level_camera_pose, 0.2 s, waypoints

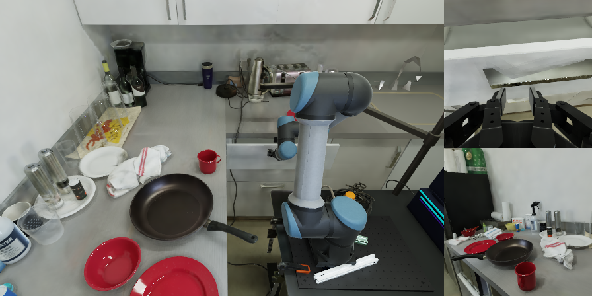R 307 874 1025, 7 71 70, 99 0 -11, 32. Camera 801, 0 62 78, 100 0 0
R577719506507571570599500489032

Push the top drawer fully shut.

R577719511508571570599500489032
